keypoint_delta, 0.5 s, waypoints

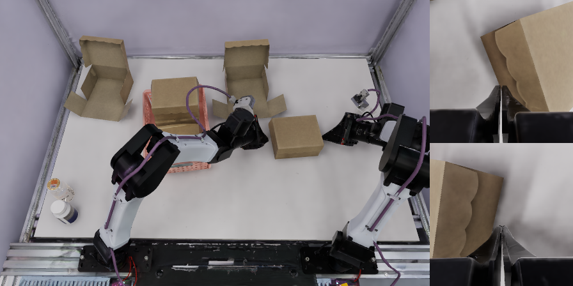R 349 928 562, -67 49 57, 72 63 30, 2. L 140 905 540, 62 53 59, 76 -59 -27, 1. Camera 956, -2 87 50, 100 2 0

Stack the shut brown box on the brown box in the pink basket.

R497502498495494498501500501 L506516505499507498491512499
